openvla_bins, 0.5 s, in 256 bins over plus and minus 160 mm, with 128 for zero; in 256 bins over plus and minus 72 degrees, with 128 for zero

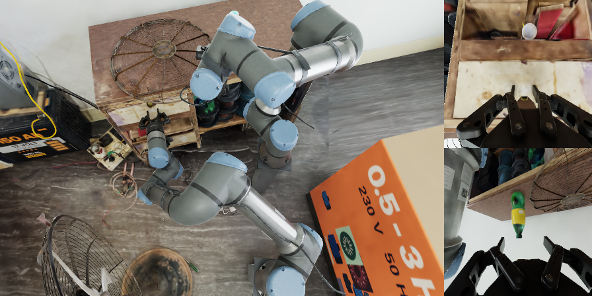R 5 -331 846, 14 -59 79, -99 -15 7, 88. L -324 -167 1200, -25 -69 68, -96 24 -11, 43. Camera 1499, 0 -39 -92

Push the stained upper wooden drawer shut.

128 128 128 128 128 128 254 135 157 128 128 127 129 123
